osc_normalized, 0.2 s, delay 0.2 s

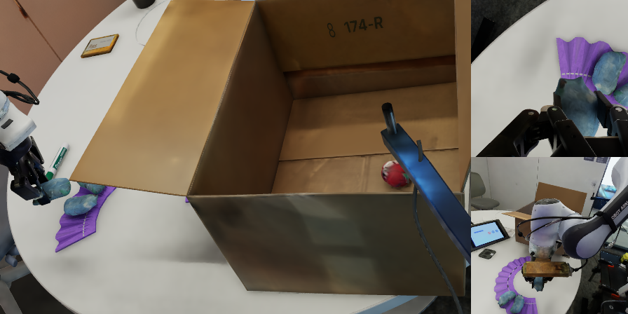R 506 335 151, -6 7 -100, 88 48 -2, 39. Camera -4 -561 871, 56 48 -67, 31 -88 -36

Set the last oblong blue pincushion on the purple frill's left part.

[-0.014, 0.052, -0.151, 0.000, 0.000, 0.000, 1.00]
